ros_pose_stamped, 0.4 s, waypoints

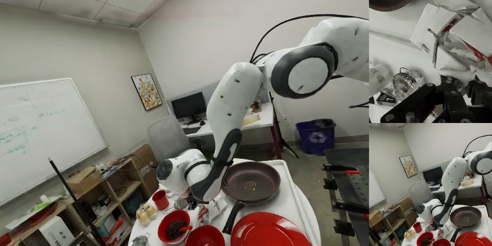R 703 172 114, 20 -48 -86, -22 83 -51, 20. Camera 260 602 626, 62 -76 -21, -77 -53 -35
pose: {position: {x: 0.7035, y: 0.1716, z: 0.1141}, orientation: {x: -0.135, y: 0.954, z: -0.260, w: 0.068}}
gripper: {position: 0.0196}

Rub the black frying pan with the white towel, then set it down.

pose: {position: {x: 0.7296, y: 0.1750, z: 0.0941}, orientation: {x: -0.136, y: 0.952, z: -0.267, w: 0.072}}
gripper: {position: 0.0000}
